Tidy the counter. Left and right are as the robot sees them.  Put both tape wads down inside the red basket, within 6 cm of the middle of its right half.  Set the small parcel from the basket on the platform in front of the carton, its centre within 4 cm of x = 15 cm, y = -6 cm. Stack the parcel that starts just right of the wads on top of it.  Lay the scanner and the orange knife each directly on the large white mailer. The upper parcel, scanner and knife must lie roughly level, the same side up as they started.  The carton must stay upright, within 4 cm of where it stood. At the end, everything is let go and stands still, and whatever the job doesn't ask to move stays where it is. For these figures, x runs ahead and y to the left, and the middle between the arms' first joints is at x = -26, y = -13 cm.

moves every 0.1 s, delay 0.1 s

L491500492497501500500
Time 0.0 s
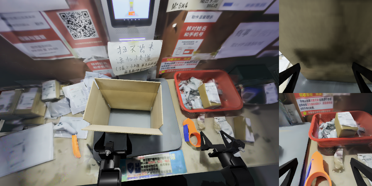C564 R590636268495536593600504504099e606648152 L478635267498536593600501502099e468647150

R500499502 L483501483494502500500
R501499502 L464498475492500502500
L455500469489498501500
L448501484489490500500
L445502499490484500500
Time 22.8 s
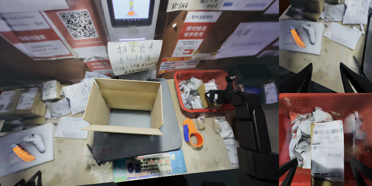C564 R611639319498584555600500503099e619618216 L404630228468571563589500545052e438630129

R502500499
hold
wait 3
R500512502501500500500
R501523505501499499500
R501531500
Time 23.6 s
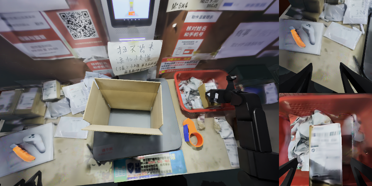C564 R612640321498582558600500503099e620618216 L404630228468571563589500545052e438630129

R500530497
R499521498
R498520496
R497515496
R497512496
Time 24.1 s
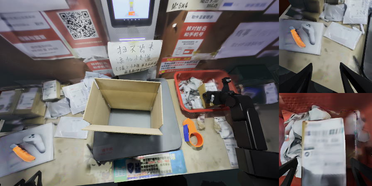C564 R613647321498582557600500503099e620618216 L404630228468571563589500545052e438630129

R497508497499500499494
R497508497499500499494
R496508497
R496507497
R497505498
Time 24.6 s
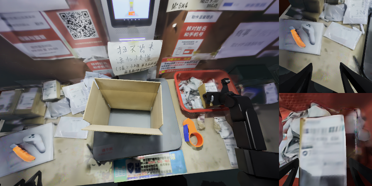C564 R613649321499582557600499503093e620618216 L404630228468571563589500545052e438630129

R497503499
R497501500500500500460
R496502500500500501460
R496501500500499501460
R497501500500499501460
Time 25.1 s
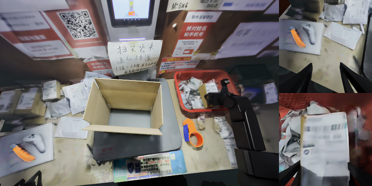C564 R613649321499583556600499503070e620619215 L404630228468571563589500545052e438630129

R498501500500500501460
R498501500500500500460
R498501500
R497501500
R498501499
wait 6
R500492507
R500482513
R500465514
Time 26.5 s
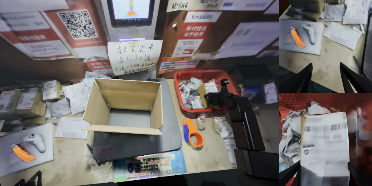C564 R612649321499583556600499503070e619619216 L404630228468571563589500545052e438630129

R501447512
R503438511504499500490
R503434510506499499490
R499450500506497499490
R495465491506495499490
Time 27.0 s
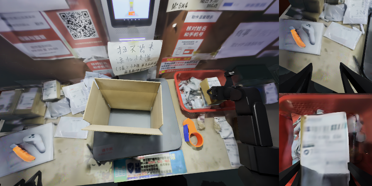C564 R609634322497585552600500506070e619615219 L404630228468571563589500545052e438630129

R486480475505490499490
R479494460503486499490
R475497453503485498490
R473491453504485498490
R469487454505484498490e520512471
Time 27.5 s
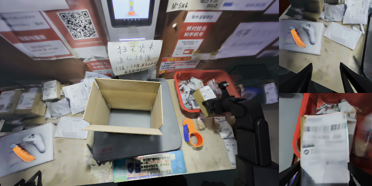C564 R595635303485586549596501528070e619625209 L404630228468571563589500545052e438630129

R466489454506483498490e523507474
R470493453505482494490
R468495453504483497490
R463497453504482497490e519500483
R461497453503482498490e522495488
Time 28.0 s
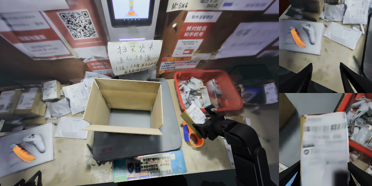C564 R574637277470585544583500556070e623632195 L404630228468571563589500545052e438630129

R465498454504481495490
R463499455504482497490
R458503455502480498490e509495500
R453504457502479499490e508492508
R455506467503479497490
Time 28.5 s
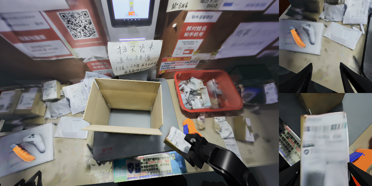C564 R551642252459586531559499581069e626633190 L404630228468571563589500545052e438630129

R457506478504480497490
R458507499503483499490e490485536
R461511515502485499490e489479545
R477516529502488495490
R478519531501491497490
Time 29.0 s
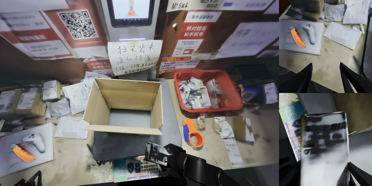C564 R529648244452586519529495596069e621630201 L404630228468571563589500545052e438630129

R485522522500495498490
R496522517500499498490e497490514
R505519512e505492508
R509514511502500497490
R509508511503501498490
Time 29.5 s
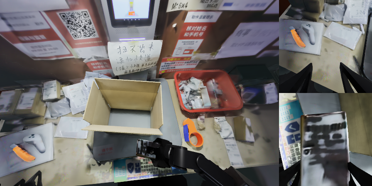C564 R521659248450586513521497598069e615627208 L404630228468571563589500545052e438630129

R510507510502501498490
R509504508
R510501508502501498490
R509498508502501498490
R509498508502501498490
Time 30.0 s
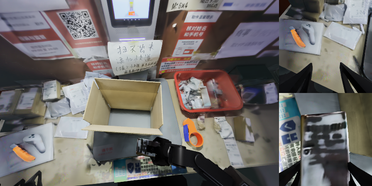C564 R521661249450586514521496598069e615627208 L404630228468571563589500545052e438630129

R508498507502501498520
R508498507502501498520
R508499506502501499518
R507499506
R504498504
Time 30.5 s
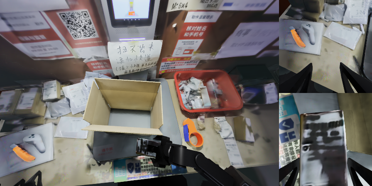C564 R523662250451586515521495598087e616627208 L404630228468571563589500545052e438630129

R501498502
hold
hold
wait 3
R501490497
R502479493
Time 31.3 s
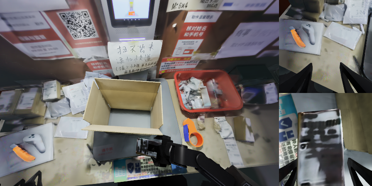C564 R523661251452586516522494597088e617626208 L404630228468571563589500545052e438630129

R502466493
R504458496
R515464504500505502500
R522474507499510502500e521488502
R536492508497517501500e529491491
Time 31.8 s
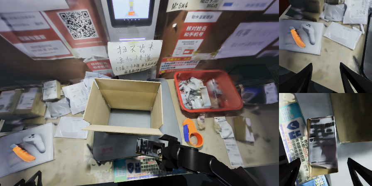C564 R528647250453586518527495596088e621624208 L404630228468571563589500545052e438630129

R547501511497521500500
R550506511495524501494
R553510510494527501494
R554510514495528502492e526497477
R554510515495527503495e525494481
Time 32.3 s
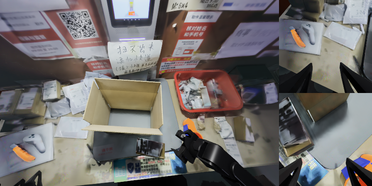C564 R552647258463587531566501575081e634623201 L404630228468571563589500545052e438630129

R555512517495527502493
R552515517494528503495
R551518519494528504493
R555519523494529503500
R555520523494530503493e504499495
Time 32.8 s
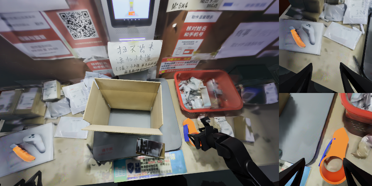C564 R578651270476588541593509534070e641622193 L404630228468571563589500545052e438630129

R553521523494529504496e502499499
R546525521495523503495
R539527523496520504500
R520527516496512504500
R504525512497506503500
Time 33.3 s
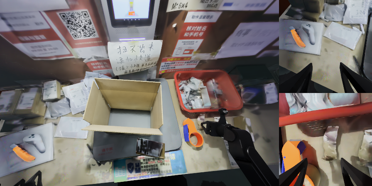C564 R602661281491590543599513493062e642622192 L404630228468571563589500545052e438630129

R495521506498502503500
R494517504498501503500
R494510501498500502500
R493506500498500503500
R492503501
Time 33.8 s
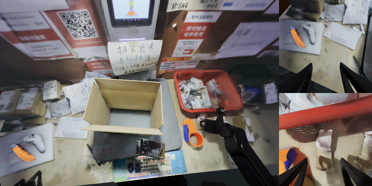C564 R604667284492590542599513489062e640623194 L404630228468571563589500545052e438630129

R492504501
R493503501
R493503500
R494502500
R497502500
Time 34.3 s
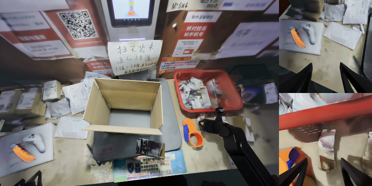C564 R603667284491590542598515490062e639624194 L404630228468571563589500545052e438630129

hold
hold
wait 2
R499508503498500500500
R499515507497500500500
R500519506
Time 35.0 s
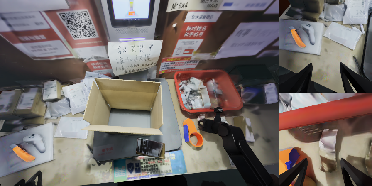C564 R602670286490591540598516489062e638624195 L404630228468571563589500545052e438630129

R501519502
R501518498
R500515497
R499510497498499500493
R499506497498499500493
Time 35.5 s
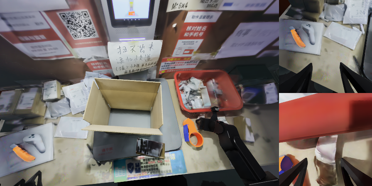C564 R603675287490591540598516488060e635625196 L404630228468571563589500545052e438630129

R499504497
R498503497
R498503498
R498503497
R499502497499500499460
R499501499500500499460
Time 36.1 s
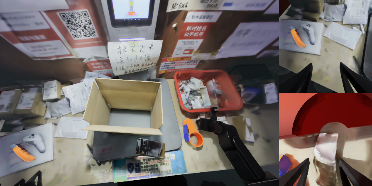C564 R603676287490591539598516489047e635625196 L404630228468571563589500545052e438630129

R499500500501500500460
R500502499500500500470
R500501499499500500470
R501501499499500500470
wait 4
R502490496501500499490
R503479492
